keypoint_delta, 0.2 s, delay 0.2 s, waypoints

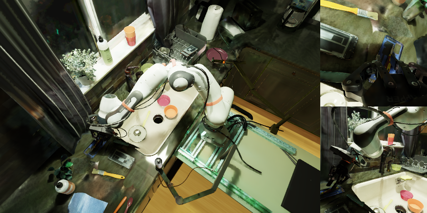R -389 1127 415, -30 81 -50, -95 -25 17, 32. Camera 1182, 0 85 52, 100 0 0

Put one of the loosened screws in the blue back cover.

R512495481517519534509510509
